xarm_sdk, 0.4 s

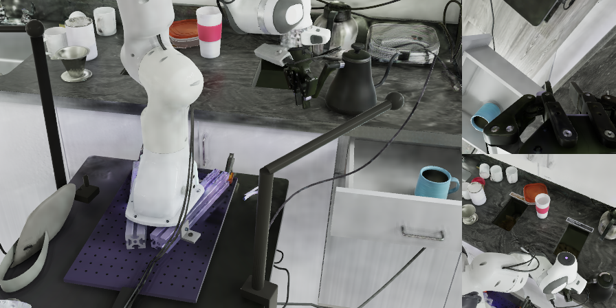R 288 -304 65, -10 -17 -98, 77 61 -18, 31. Camera -1092 -395 807, 81 17 -56, 21 -98 0
arm.set_servo_cartesian([288.5, -303.9, 64.6, -169.5, 3.9, 128.9])
arm.set_gripper_position(304)

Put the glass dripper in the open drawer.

arm.set_servo_cartesian([302.7, -239.6, 76.2, -168.7, 2.7, 133.3])
arm.set_gripper_position(356)
